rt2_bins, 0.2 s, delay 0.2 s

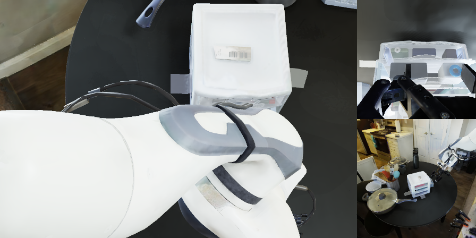R 567 -105 86, 31 61 -73, -89 46 1, 70. Camera 344 -279 916, 16 30 -94, 88 -48 0

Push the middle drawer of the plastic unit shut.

0 130 133 128 129 128 128 56
